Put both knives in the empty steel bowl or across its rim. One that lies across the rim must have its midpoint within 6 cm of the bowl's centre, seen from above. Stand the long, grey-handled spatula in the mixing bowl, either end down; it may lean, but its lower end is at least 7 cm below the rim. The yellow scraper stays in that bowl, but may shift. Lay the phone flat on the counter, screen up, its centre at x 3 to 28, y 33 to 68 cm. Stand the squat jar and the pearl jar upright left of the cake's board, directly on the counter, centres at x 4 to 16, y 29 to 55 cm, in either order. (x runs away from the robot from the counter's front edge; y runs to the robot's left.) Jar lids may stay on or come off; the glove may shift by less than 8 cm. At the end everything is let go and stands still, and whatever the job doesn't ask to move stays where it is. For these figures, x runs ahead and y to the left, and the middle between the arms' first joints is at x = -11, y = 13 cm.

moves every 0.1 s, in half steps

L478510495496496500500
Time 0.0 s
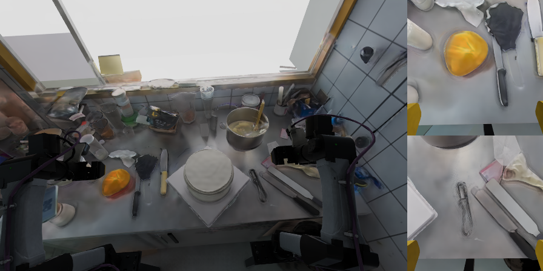C549 R576643345496588547600501505093 L383643334495589546600502507093

L455520489494490498500
L433532484490486495500
L425540484488488495500
L429542486490492493500
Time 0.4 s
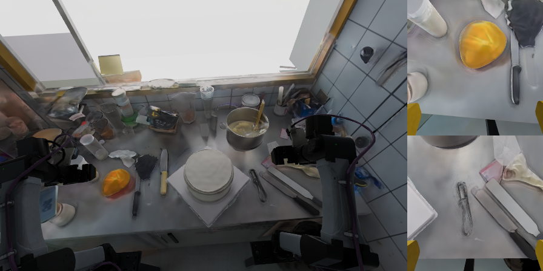C549 R576643345496588547600501505093 L371647330490591540598503518093

L456528494494500494500
L456524496496498492500
L450524497496496492500
L432532492494490492500
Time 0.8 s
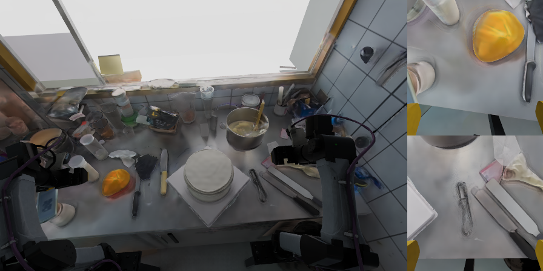C549 R576643345496588547600501505093 L361652327490594534597501525093

L450526497496494494500
L450526499496494494500
L446526495496492494500
L428534490492488492500
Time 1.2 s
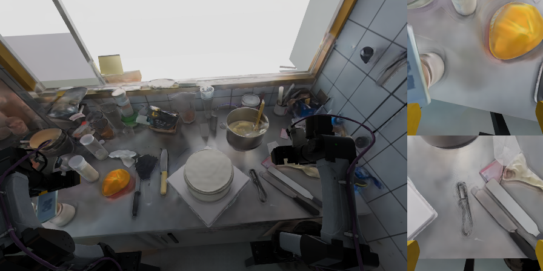C549 R576643345496588547600501505093 L352657325490596528594500533093

L444524497496492494500
L442520497496492496500
L436512496498490498500
L420516491496486500500
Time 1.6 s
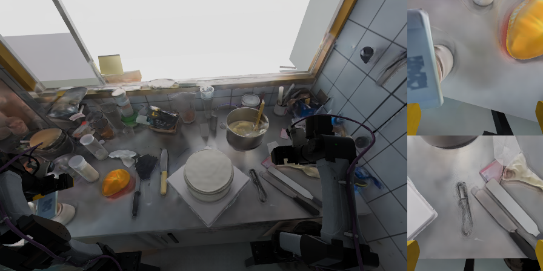C549 R576643345496588547600501505093 L342663323492597522591498540093

L436514494496490500500
L440516493496492500500
L442512493496494502500
L438510491496492502500
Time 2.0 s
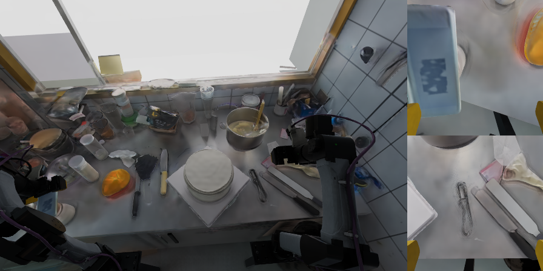C549 R576643345496588547600501505093 L333667321493598518588498547093

L442512491496494502500
L452510491496496502500
L468502494
L472498496498498502500
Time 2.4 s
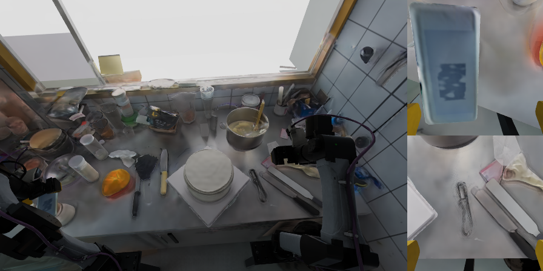C549 R576643345496588547600501505093 L327670320493598516587499550093

L474498497
L472500496498498500500
L474504493
L476504495496498500500
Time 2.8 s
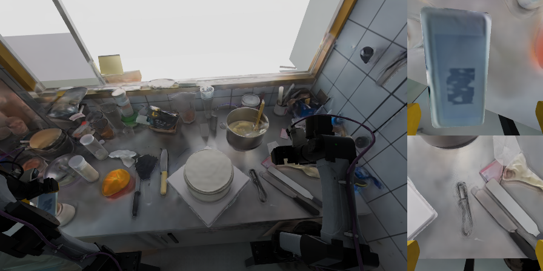C549 R576643345496588547600501505093 L324671320492599515586499551093

L478504493
L480500493496498500500
L484498493
L488498495
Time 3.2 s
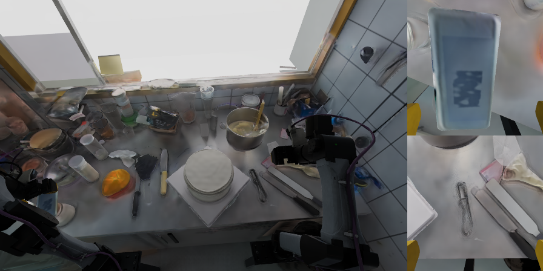C549 R576643345496588547600501505093 L322671319492599514585500552093

L492496496
L494498496
L496498496
L500500496
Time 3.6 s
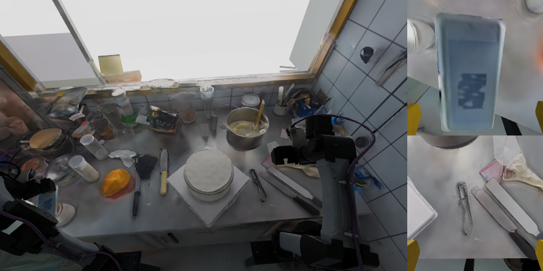C549 R576643345496588547600501505093 L320671320490599514585501553093

L502500496
L504500496
L506502496
L504502498
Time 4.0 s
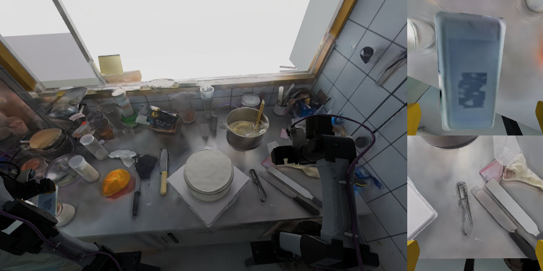C549 R576643345496588547600501505093 L320671319491599514585501552093

hold
hold
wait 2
L494516492500504500500
L489530481500508500500
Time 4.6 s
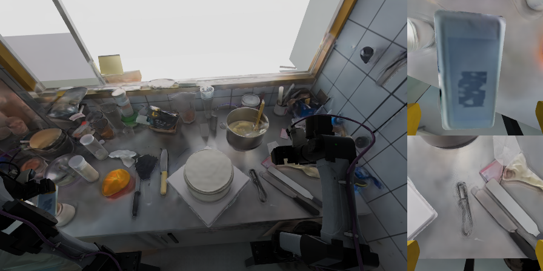C549 R576643345496588547600501505093 L321672318492599513586500552093

L489548485500506500500
L490554495
L489540511506504504500
L487530517508504506500
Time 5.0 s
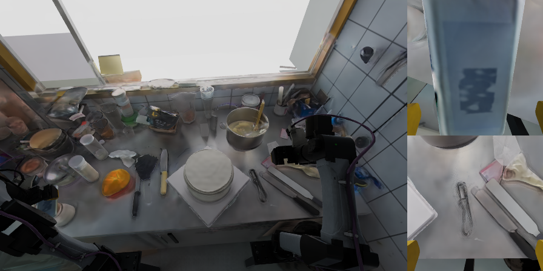C549 R576643345496588547600501505093 L320679316496599510586499550093

L487526517508502508500
L489528515508502506500
L493526516506502504500
L493520516506502504500
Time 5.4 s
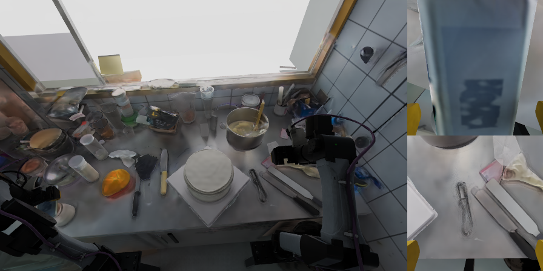C549 R576643345496588547600501505093 L320683316494599511587499550093

L493520516506502504500
L495524516506502504500
L497524514506502502500
L497518514506502502500
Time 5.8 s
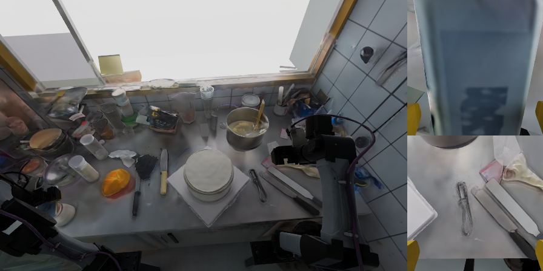C549 R576643345496588547600501505093 L319685316494599511587500550093

L497512514506502502500
L499510514
L499510512
L501506510
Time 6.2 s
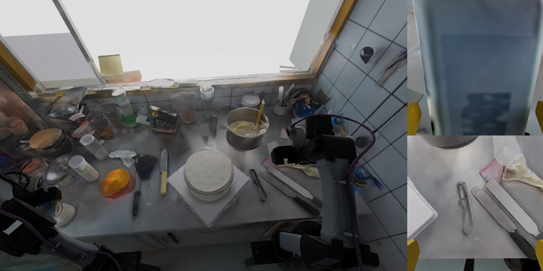C549 R576643345496588547600501505093 L318686317493599512587500550093

L501502510
L502500508
L502498504
L502498502
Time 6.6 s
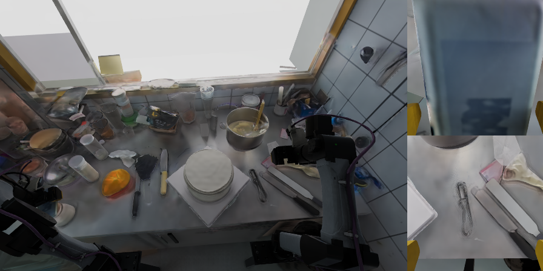C549 R576643345496588547600501505093 L318687317493599513587500550093

hold
hold
hold
hold
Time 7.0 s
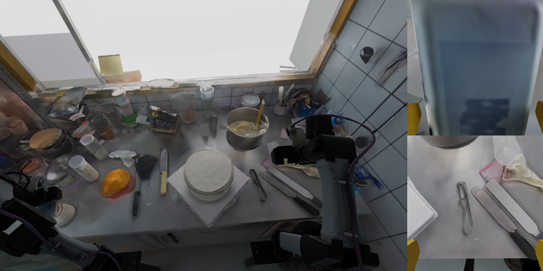C549 R576643345496588547600501505093 L318687318493599514587499550093

L502498500500500500460
L502498500500500500460
L500498498498500502460
L500498498498500502460
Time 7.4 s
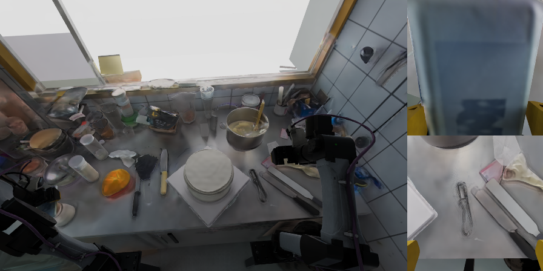C549 R576643345496588547600501505093 L318687318493599514587499550076

L500498498498500502460
L498482498
L498466500
L496452502
L492440504
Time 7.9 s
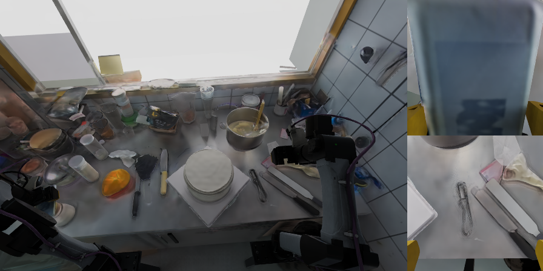C549 R576643345496588547600501505093 L318683318492599515587499550076

L492454502
L498476498
L502494496
L502496498
